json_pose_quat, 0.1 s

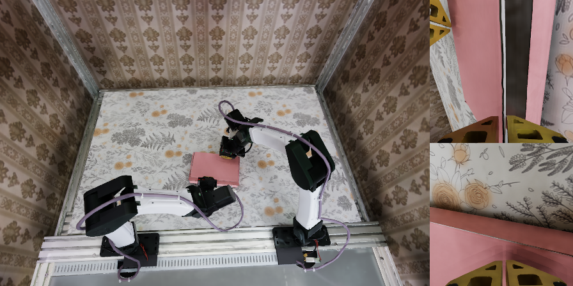R 326 -44 52, 4 41 -91, -13 -90 -41, 0. L 204 25 72, 75 -8 -66, -65 12 -75, 1. Camera -146 25 935, 52 -3 -86, -5 -100 1
{"right": {"position": [0.326, -0.044, 0.052], "rotation": [0.212, -0.975, 0.068, -0.008], "gripper": 0.000}, "left": {"position": [0.204, 0.025, 0.072], "rotation": [0.284, -0.592, 0.692, -0.299], "gripper": 0.001}}

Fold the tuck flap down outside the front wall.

{"right": {"rotation": [0.212, -0.975, 0.067, -0.007]}, "left": {"position": [0.197, 0.027, 0.066], "rotation": [0.271, -0.595, 0.697, -0.295], "gripper": 0.000}}
